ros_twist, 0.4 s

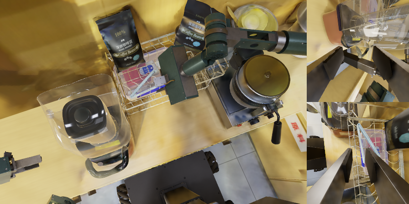R 470 -32 374, 20 37 -91, 98 -8 18, 22. L 381 423 328, 3 -84 -55, 4 -54 84, 51. Camera 232 78 1070, 27 -10 -96, -34 -94 0

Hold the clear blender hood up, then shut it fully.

right_twist: {linear: {x: 0.000, y: 0.000, z: 0.000}, angular: {x: 0.00, y: 0.00, z: 0.00}}
right_gripper: {position: 0.022}
left_twist: {linear: {x: -0.095, y: -0.150, z: -0.110}, angular: {x: -0.40, y: -0.14, z: -0.27}}
left_gripper: {position: 0.050}
